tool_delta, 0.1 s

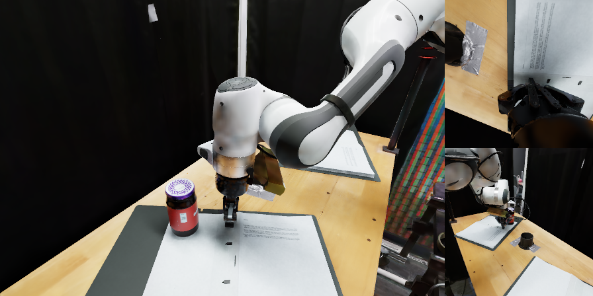R 14 448 414, -5 100 1, -7 1 -100, 0. Camera 474, 0 50 87, 100 1 0

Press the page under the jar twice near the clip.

R504506519499499503499
